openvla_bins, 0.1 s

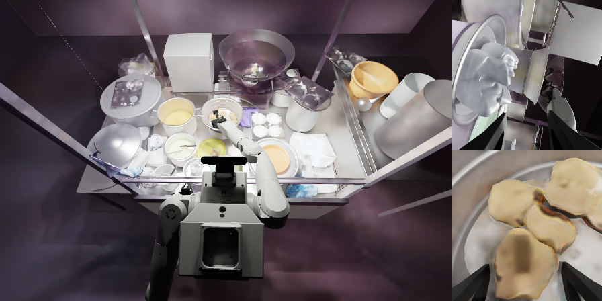R -78 -246 1730, -28 -19 94, 90 -38 19, 67. L -262 236 1412, 3 -79 61, -19 -60 -77, 38. Camera 1553, -2 -49 -87

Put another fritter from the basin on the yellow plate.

128 128 128 127 127 128 175 128 128 128 128 128 128 108
